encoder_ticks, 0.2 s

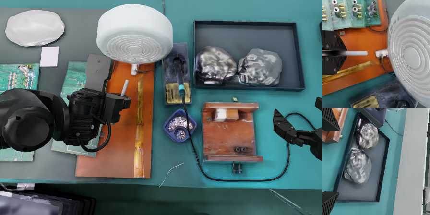R joints 5 -15 -20 -139 11 74 49, 476 -333 120, 77 23 -60, 28 -96 -1, 108. L joints -105 43 -125 -109 134 17 44, 503 108 57, 41 -11 -90, -26 -97 1, 10. Camera 273 -3 753, 28 0 -96, 1 -100 1
2105,1883,1816,463,2169,2894,2601,108,851,2539,625,809,3573,2240,2554,10

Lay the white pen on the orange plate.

2105,1883,1816,463,2169,2894,2601,108,860,2535,621,806,3560,2234,2548,0
